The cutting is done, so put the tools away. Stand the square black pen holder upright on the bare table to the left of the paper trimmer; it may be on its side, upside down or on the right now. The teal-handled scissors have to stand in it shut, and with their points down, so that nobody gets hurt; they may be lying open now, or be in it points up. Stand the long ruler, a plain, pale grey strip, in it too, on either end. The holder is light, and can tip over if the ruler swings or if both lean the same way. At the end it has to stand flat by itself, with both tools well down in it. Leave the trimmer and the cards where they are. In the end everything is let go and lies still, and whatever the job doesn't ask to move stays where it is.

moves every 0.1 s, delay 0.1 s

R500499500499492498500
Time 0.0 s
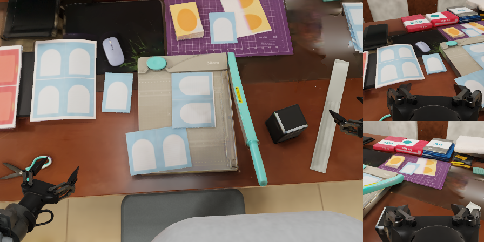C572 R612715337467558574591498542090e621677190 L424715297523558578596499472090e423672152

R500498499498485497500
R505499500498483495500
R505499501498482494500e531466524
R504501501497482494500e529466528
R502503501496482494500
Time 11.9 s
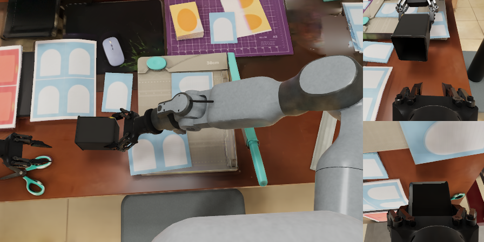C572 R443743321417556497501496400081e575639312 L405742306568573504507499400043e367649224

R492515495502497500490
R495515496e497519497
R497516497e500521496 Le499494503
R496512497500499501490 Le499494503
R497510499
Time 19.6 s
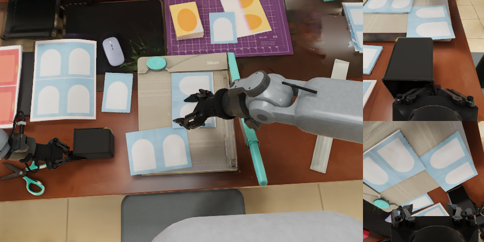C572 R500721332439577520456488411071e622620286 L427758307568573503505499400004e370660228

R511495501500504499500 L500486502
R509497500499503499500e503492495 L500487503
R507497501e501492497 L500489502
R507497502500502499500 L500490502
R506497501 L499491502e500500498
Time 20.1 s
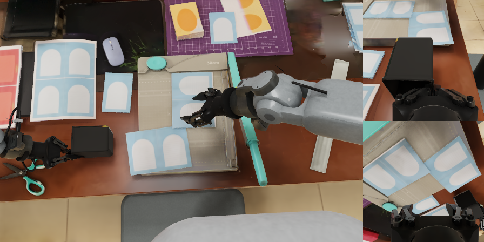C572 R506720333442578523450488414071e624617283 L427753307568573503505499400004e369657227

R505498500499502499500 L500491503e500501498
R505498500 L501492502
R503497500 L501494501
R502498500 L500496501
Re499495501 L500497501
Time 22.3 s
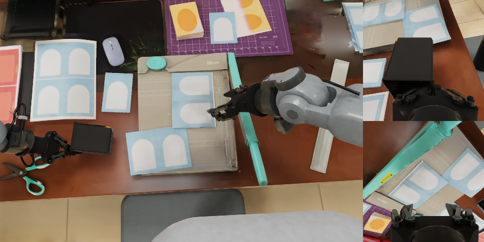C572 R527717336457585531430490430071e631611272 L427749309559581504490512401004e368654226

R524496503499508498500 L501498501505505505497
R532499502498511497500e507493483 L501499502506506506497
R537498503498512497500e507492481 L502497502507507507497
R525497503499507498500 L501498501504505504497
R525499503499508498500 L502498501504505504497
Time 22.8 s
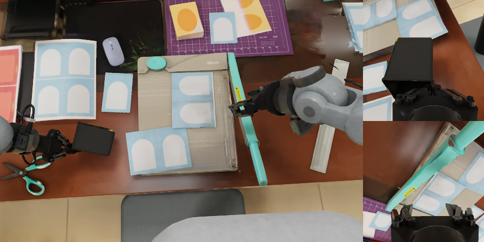C572 R542716337467588534419492443071e635609264 L426748310551586507479520404004e367652226

R533501502498511498500 L500499502506507506497
R538502501498512498500e507497481 L502497502507508507497
R525501501499508499500e502491489 L501498501505505504497
R526501502499508498500 L502498501505505504497
R533502502499511497500 L499499501506507506497
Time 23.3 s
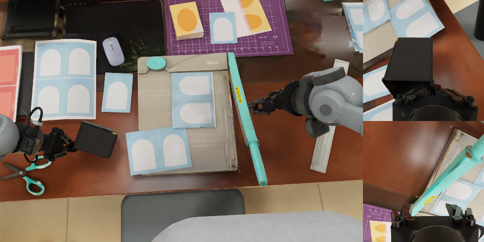C572 R556717338476590536410493457071e638609257 L426747312543589511467527410004e367650225

R538504501498513497500 L502498501506508507497
R525503500499508499500e502497490 L502499500504505504497
R525504501499508499500e502496491 L503498501505505504497
R534506500498511498500 L499499502506506506497
R538507500498512498500 L502498501506507506497
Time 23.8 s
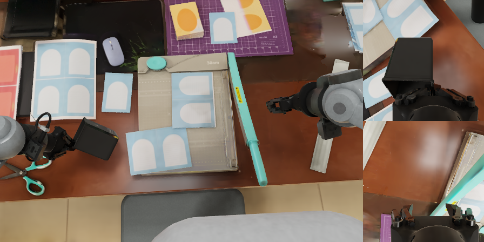C572 R571719338486592537404496473071e640609251 L426746313535592516454532417004e367648225

R525505500499508500500e502500491 L502499500504505504497
R524506499499509500500e501497493 L502499500505505505497
R533508498498511498500 L500500501506507507497
R537510498498512499500 L502499500506508506497
R525508499499508500500 L502499500504505504497
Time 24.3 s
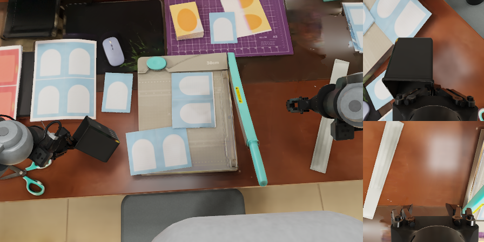C572 R586723337495593535400498491071e642611246 L425745315527594522442534426004e366647224

R524509499499508500500e499495497 L501499500505505504497
R530511497498510500500e499492498 L501499501506506506497
R538512496497511499500 L501499500506507507497
R526508499498508499500 L503499499504505504497
R524510498498508500500 L502499499504505504497
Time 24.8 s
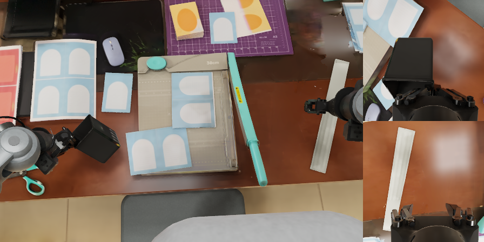C572 R600728336501595532400498507071e643613242 L425744316520594528431534436004e366646223

R529514496498510500500 L500499501506507506497
R535517494497512500500 L502499501507508506497
R523511496498508500500e500500499 L502500500504505504497
R524512497499508500500e500498500 L502499499504505504497
R529515495498509501500 L500498501506506506497
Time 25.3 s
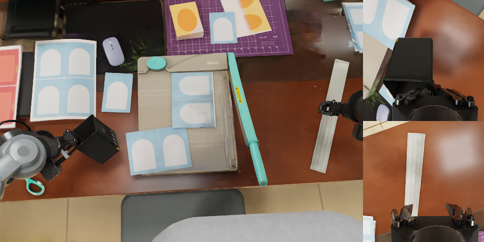C572 R613734334506596528403499524071e643615241 L425743318514592537421533448004e366644223

R533517493497510500500 L502499500506507506497
R524512495498507500500 L502500500504505504497
R511507497499503500500 L501499501506507506497
R503503499 L500497503510510509497
L503497501510512510497
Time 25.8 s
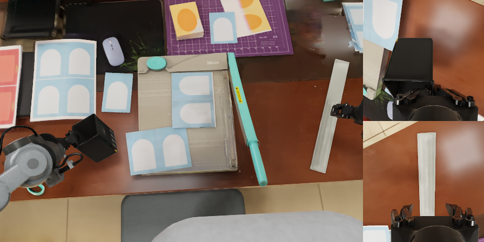C572 R623739332508596525406500533071e644616240 L424741319509589546412528461004e366643222

L503498500510512510497
L503497502510512510497
Re499496503 L502498501510512511497
Re499495503 L502497502510512510497
L502499500510512510497
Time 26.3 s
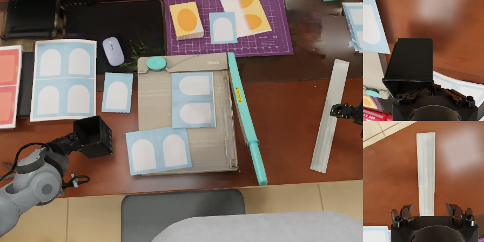C572 R622739332508596525406499533071e644616240 L424739322503579561402514486004e365642221

L501502501509510509497
L503507499507509508497
L502510500504505505497
L502513498
L501510499501501500497
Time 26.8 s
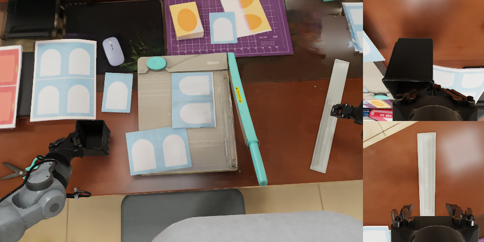C572 R623739332508597525406500533071e643616241 L424740323502571570400501502004e366643220

L500509499
L501509499e502509496
L502508499501501501497e502510496
L502507500
L501506499
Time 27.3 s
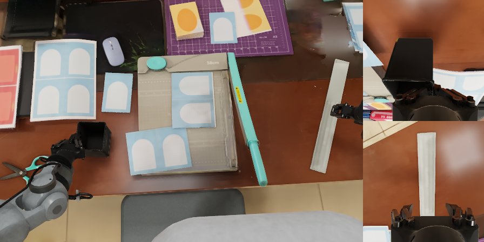C572 R623739332508597525406500533071e643615241 L424744324502570571400500503004e366646220

L501504499
L501502499
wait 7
L500502500
L500504500
L500505499
L500505500
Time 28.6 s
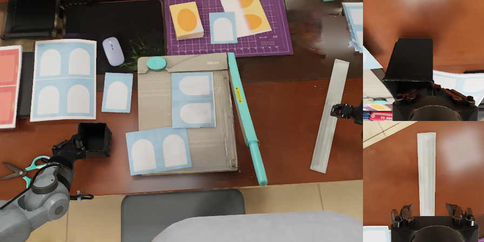C572 R623739332508597525406499533071e643615241 L424746324502570572400500503004e367648220

L500506500
L500505500
L500505500
L500505500
L500506499
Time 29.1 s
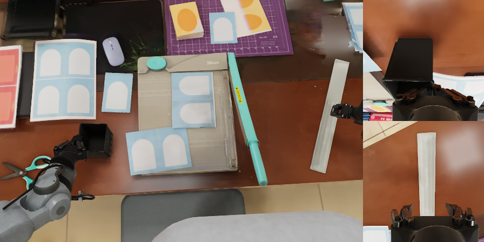C572 R623739332508597525406499533071e643615241 L424748324502569572400500503004e367650220

L500500500
L500500500500500500497
hold
hold
L499501500500500500525
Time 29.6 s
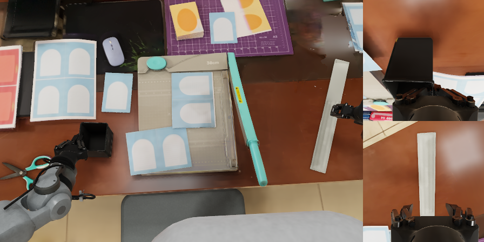C572 R623739332508597525406499533071e643615241 L425748324503569572400500503004e367650220

L499501500500500500525
L500500499500500500520
L500500499500500500505
hold
hold
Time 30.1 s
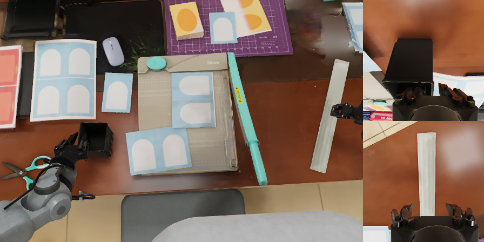C572 R623739332508597525406499533071e643615241 L425748324503569572400500503028e367649220

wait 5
L500486489
L499471478
L497467476499499499500
L496470479499497498500
L486474483499492496540
L480478485499489493540
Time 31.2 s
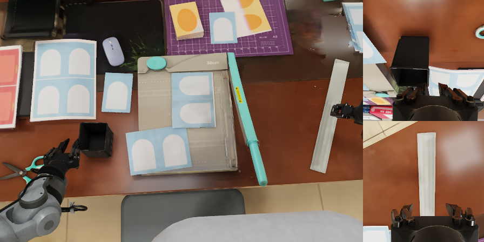C572 R623739332508597525406499533071e643615241 L421735315501569572400502498033e365632219

L473484487498486493534
L471488488497484492515
L472491491497484493506
L473493492496484493500
L476496492495483493500
